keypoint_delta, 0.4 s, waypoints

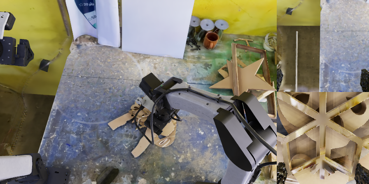R 84 801 302, 0 100 0, 64 0 77, 81. L -344 503 391, 6 86 50, 99 -1 -10, 94. Camera 834, 0 88 48, 100 0 0

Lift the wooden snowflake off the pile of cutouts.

R499480500482491546437502477 L514515524527469519531479544
